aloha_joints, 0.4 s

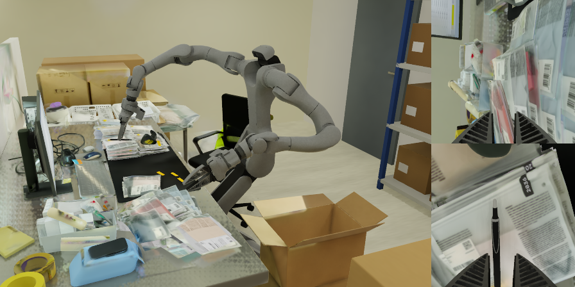R joints 28 -42 -149 -58 -26 42 23, 400 -465 106, 31 -13 -94, 36 93 -1, 28. L joints 131 29 -16 -142 57 15 -31, 226 334 136, 90 -1 -44, -44 -6 -90, 24. Base. Camera 615 1715 841, -33 -88 -34, -94 35 0
[2.294, 0.503, -0.285, -2.482, 0.987, 0.258, -0.538, 0.20, 0.483, -0.742, -2.609, -1.011, -0.456, 0.734, 0.405, 0.24, 0.000, 0.000, 0.000]

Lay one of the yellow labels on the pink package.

[2.294, 0.503, -0.285, -2.482, 0.987, 0.258, -0.538, 0.21, 0.624, -0.805, -2.609, -1.352, -0.230, 0.469, 0.740, 0.25, 0.000, 0.000, 0.000]
